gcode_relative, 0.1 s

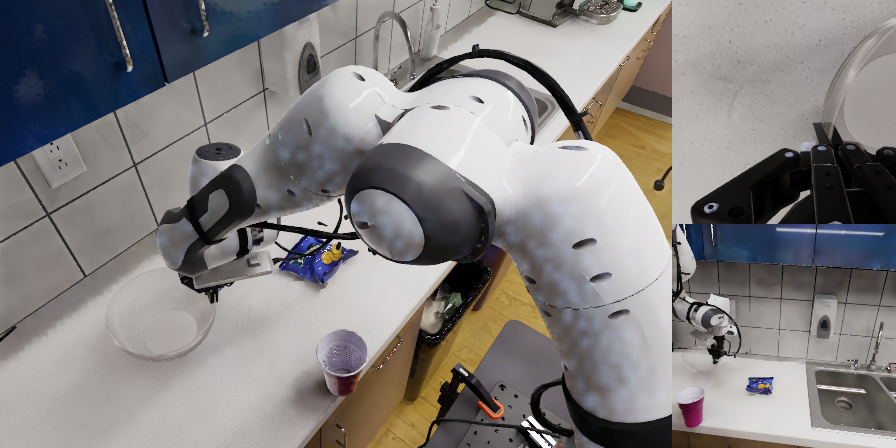R 670 49 98, 10 18 -98, 41 89 21, 3. Camera 130 334 881, 44 -54 -72, -78 -63 0

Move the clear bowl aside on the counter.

G91 G1 X2.6 Y0.3 Z-3.1 A0.0 B0.0 C0.0 S0.1
